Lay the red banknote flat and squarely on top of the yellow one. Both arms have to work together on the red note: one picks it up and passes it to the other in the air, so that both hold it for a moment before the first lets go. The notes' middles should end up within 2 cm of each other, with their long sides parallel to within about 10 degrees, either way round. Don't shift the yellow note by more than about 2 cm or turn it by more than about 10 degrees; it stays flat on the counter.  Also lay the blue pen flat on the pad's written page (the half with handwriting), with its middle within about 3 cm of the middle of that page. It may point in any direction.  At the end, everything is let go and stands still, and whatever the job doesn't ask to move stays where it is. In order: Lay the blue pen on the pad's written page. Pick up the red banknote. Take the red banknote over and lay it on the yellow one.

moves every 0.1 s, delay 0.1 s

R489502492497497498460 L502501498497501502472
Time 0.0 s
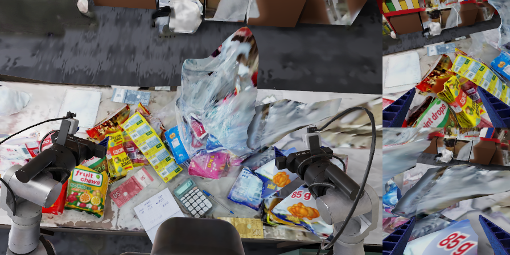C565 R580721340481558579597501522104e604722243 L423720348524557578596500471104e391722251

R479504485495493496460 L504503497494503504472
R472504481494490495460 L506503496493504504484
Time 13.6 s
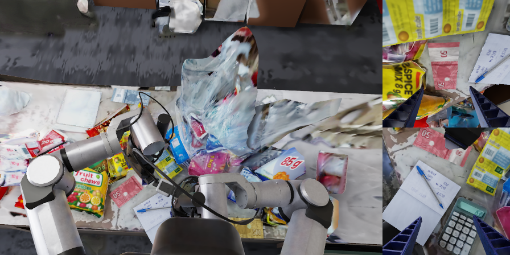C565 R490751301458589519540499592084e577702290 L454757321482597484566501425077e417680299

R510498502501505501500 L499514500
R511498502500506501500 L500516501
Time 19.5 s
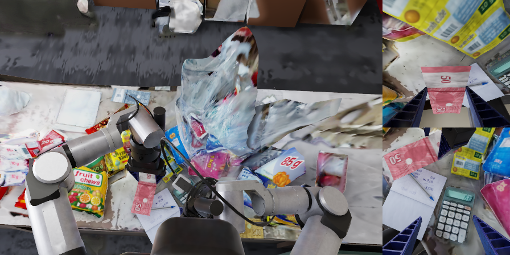C565 R498749303458587527555501583084e587701285 L464759318496596474599501489064e419676300

L513494496500482499490
L514495497501482499490
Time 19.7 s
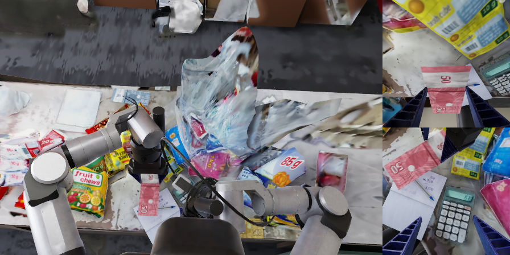C565 R498749303458587527555501583084e587701285 L467758317500596473600501503064e418676299

L513496496501482500490
L514496495500483500490
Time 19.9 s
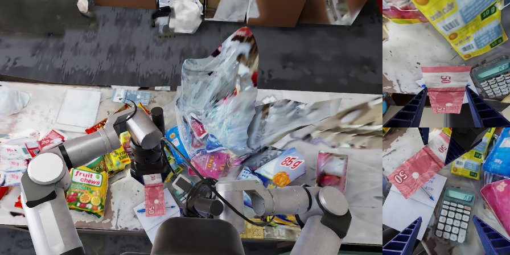C565 R498749303458587527555501583084e587701285 L470757316504597474599501517064e417675299

L514496496500483499490
L514496496500482499490
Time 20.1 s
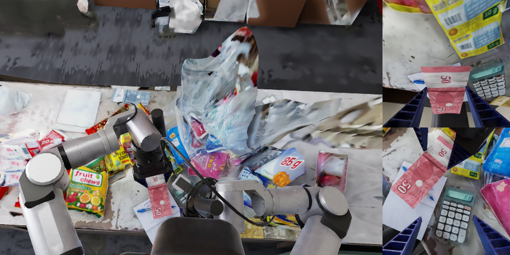C565 R498749303458587527555501583084e587701285 L473757315507597475595501530064e416675299

L513497495500482499490
L513498495501483500490
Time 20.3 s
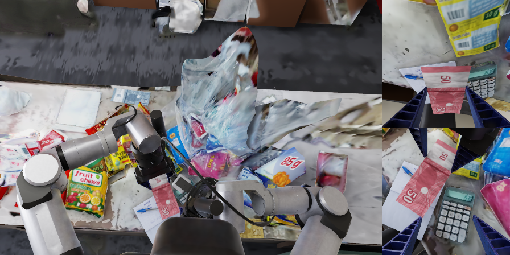C565 R498749303458587527555501583084e587701285 L476756314511596476590501543064e415674298

L513498495500482500490
L513498496500483500490e493503497
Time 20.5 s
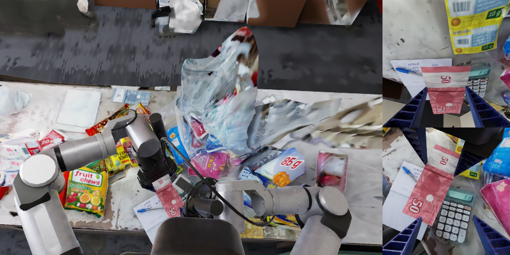C565 R498749303458587527555501583084e587701285 L479756313514597478583501555064e414674298

L511499496501484500490e493504497
L511499496501487499490
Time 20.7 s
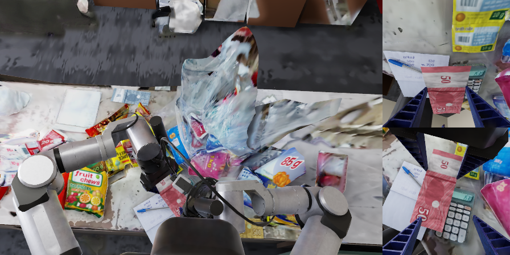C565 R498749303458587527555501583084e587701285 L481756313516597480575501566064e413674297

L508499496500490499490
L504499498500494500490
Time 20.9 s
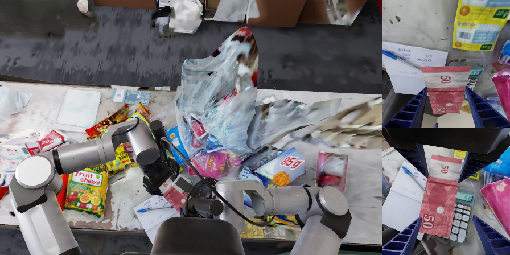C565 R498749303458587527555501583084e587701285 L483756312519597482569500572064e412674297

L502500499500495500490
L504500500500494500490
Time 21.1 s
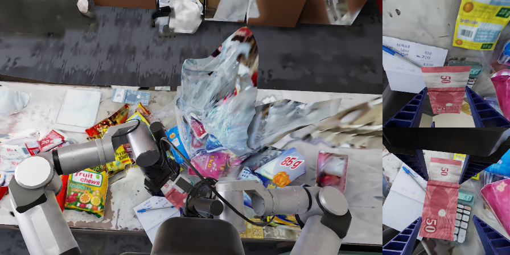C565 R498749303458587527555501583084e587701285 L484756311519596482566501575064e412674297

L504499499501494500490
L504499498501494500490
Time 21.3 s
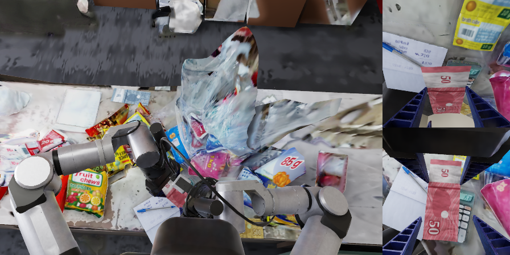C565 R498749303458587527555501583084e587701285 L485756311520596483562501579064e411674296

L504499498500493500490
L502500500500495500490
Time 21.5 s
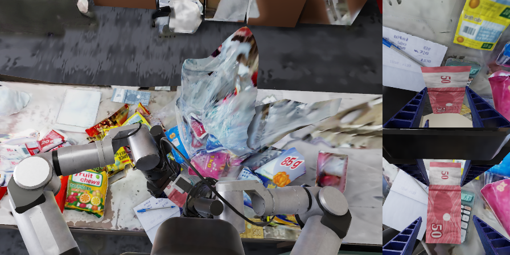C565 R498749303458587527555501583084e587701285 L486756310521596484558501582064e411674296

hold
hold
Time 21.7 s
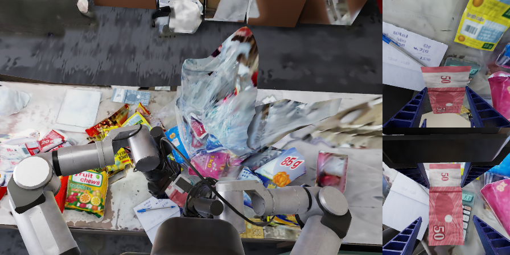C565 R498749303458587527555501583084e587701285 L487756310522596485555501583064e411674296

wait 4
R497506501500501500495
R494511502500501500495
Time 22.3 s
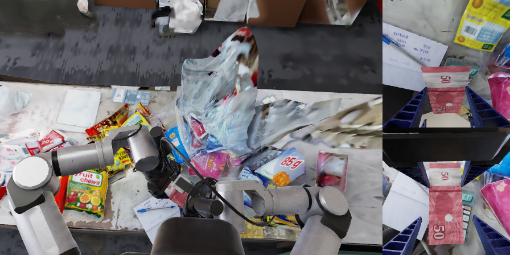C565 R498749303458587528556500583083e587701285 L486756310522596485555501583064e411674296

R495509500
R496508501
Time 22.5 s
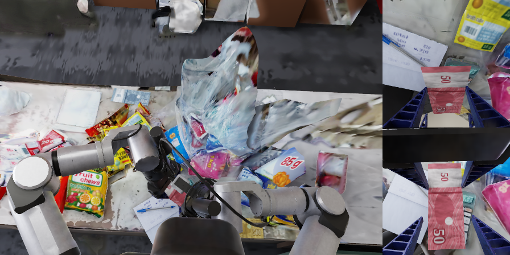C565 R497751303459587528556500583080e586702285 L486756310522597485555501583064e411674296

R495508502
R495508501
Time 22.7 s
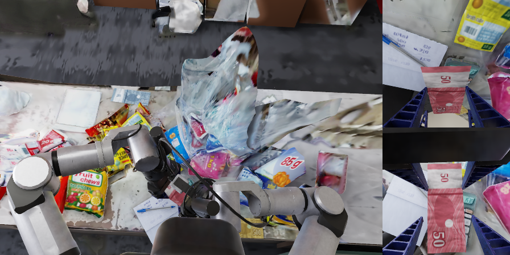C565 R496753304459587528556500583080e585703285 L486756310522597485555501583064e411674296

R496506501
R497506501
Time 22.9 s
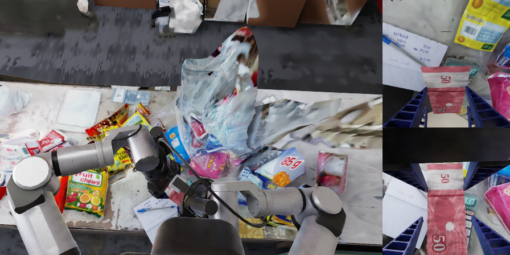C565 R496754304459587528556500583080e585704285 L486756310522597485555501583064e411674296

R497505501
R496505501
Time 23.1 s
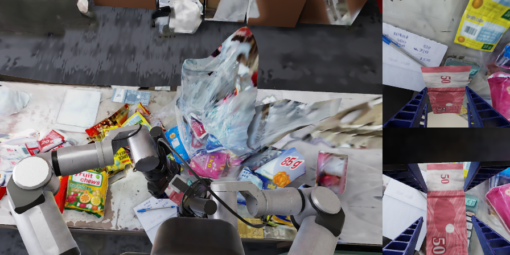C565 R495755304459587528556500583080e584704285 L486756310522597485555501583064e411674296

R496505501
R498504501
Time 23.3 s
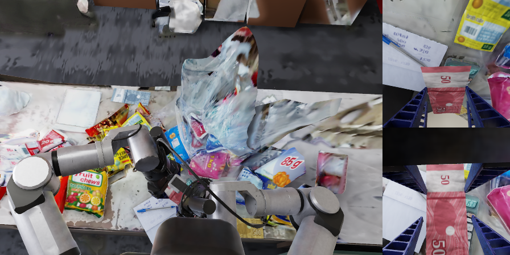C565 R495756304459587528556500583080e584705285 L486756310522597485555500583064e411674296

R499502500500500500475
R499501500500500500475
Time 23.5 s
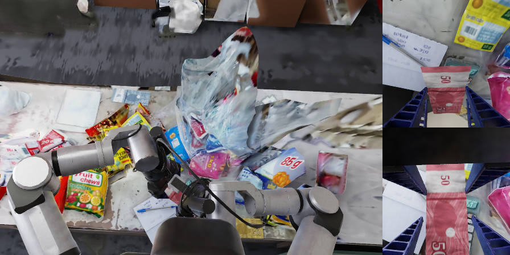C565 R495756305459587528556500583075e584705285 L486756310522597485555501583064e411674296

R499501499500500500485
R499500500500500500491
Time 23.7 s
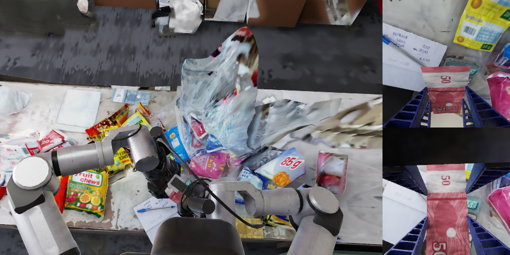C565 R494756305459587528556500583064e583705285 L486756311522597485555500583064e411674296

R499500500500500500491
R499500500500500500491
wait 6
L501500499500500500521
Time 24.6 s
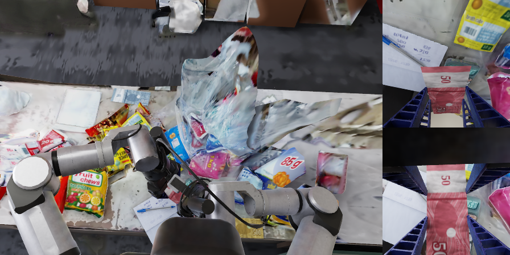C565 R494757305459587528556500583064e583706285 L486756311521597485555500583064e411674296

L501500499500500500521
L500500500500501500515
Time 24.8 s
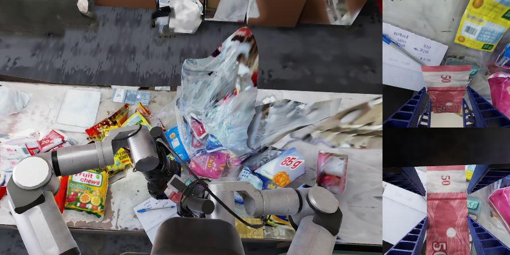C565 R494757305459587528556500583064e583706285 L486756310522596485555501583076e411674296

hold
hold
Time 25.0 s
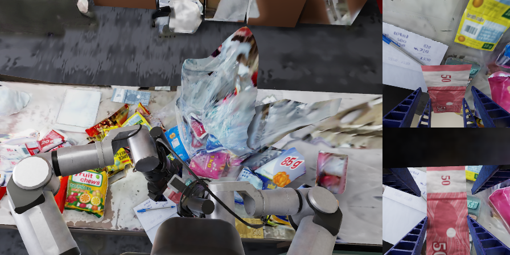C565 R494757305459587528556500583064e583706285 L486756310522596485556501583084e411674296

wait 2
R512500493500497500490 L497492502
R523500486500494500490 L494484503
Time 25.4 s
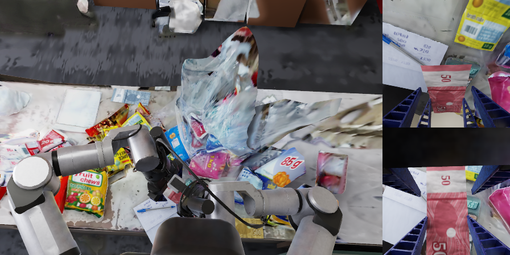C565 R495756304458587528556500583064e585705285 L486755310521596485556501583084e411673296

R530501481500491500490 L488480504
R530501480500488500490 L484481503
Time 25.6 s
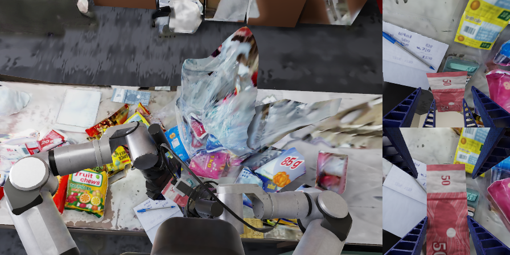C565 R500757301457587526551500586064e591704281 L485752311521596485556501583084e409672295

R529501481499488500490 L484483502
R529501482499488500490 L482486502
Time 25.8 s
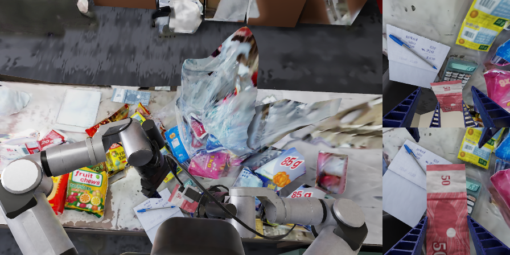C565 R506757297455587522543500590064e598701276 L481748312521596485556501583084e407670294

R531502483500488500490 L479487501
R530503483500488500490 L480489501
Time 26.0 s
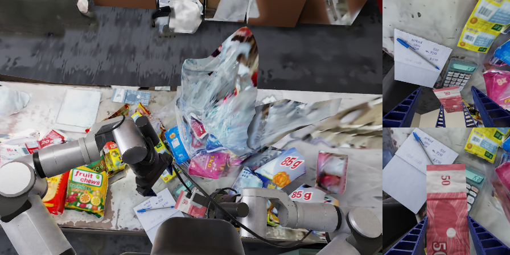C565 R512757294453587517534500594064e605697270 L477745312521597485556501583084e404668292

R531504484499488500490 L479491500
R533505485499488500490e524476464 L477492500
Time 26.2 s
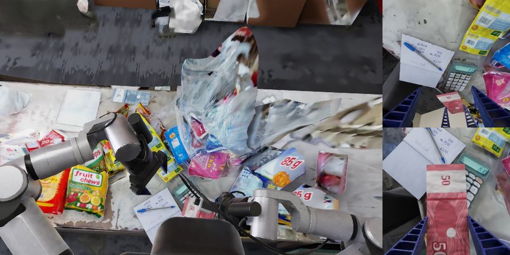C565 R518757290452587513524500597064e611692263 L473743313521597485556500583084e402667290

R532506487499490500490e519477467 L478493500
R531510488499491500490 L488496499
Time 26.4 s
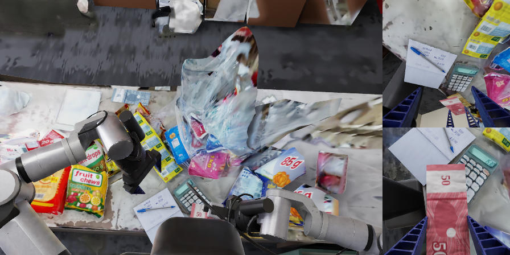C565 R524758287450586508515500599064e616686256 L469741313521597485556500583084e399666287

R532513490500492499490 L496499499
R531514491499494499490
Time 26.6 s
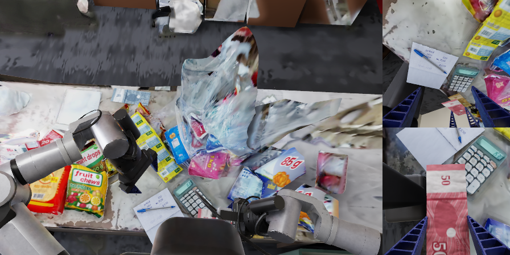C565 R530760284450586504507500600064e618681250 L467740313521597485556500583084e398666286

R519508494499497500490
R512511497
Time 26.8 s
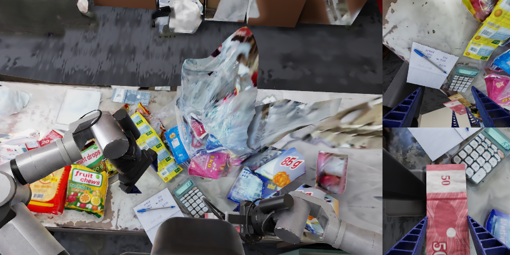C565 R536762283450587502503500600064e619678246 L467740313521597485556500583084e398666286

R509515497
R510516497
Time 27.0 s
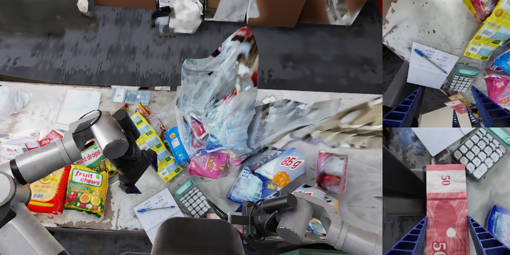C565 R538765283450586502503499600064e620677245 L467740313521597485556500583084e398666286

R509513497
R507510498
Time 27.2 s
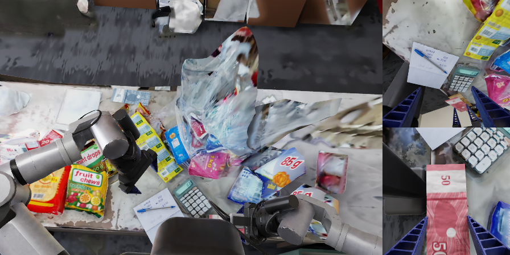C565 R539767282450586502503500600064e620677244 L467740313521597485556500583084e398666286

R506509498
R504507498
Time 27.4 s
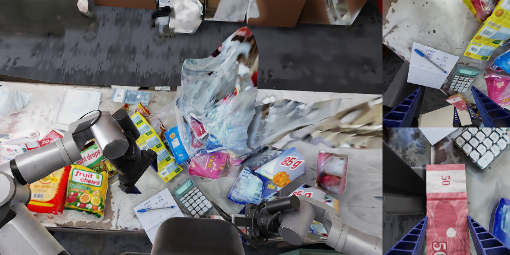C565 R541769282450587502503500600064e620677244 L467740313521597485556501583084e398666286

R503506498
R503505498
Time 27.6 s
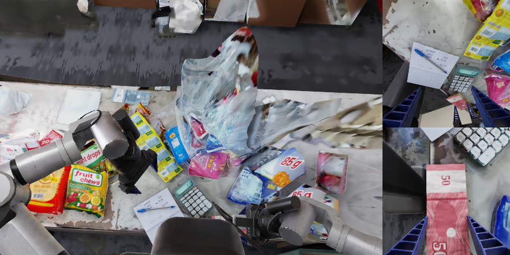C565 R541770282450587502503500600064e620678243 L467741313521597485556501583084e398666286

R503505498
R503506498
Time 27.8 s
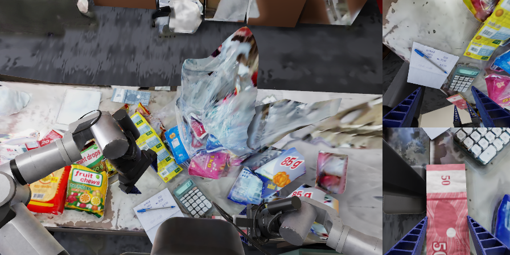C565 R542771282450587502503500600064e620678243 L467741313521597485556501583084e398666286

R503505499
R501502498
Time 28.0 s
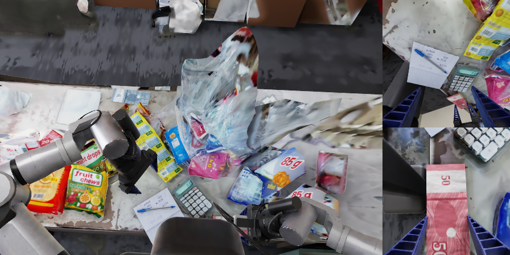C565 R543772282450587502503500600064e620678243 L467741313521597485556501583084e398666286

hold
hold
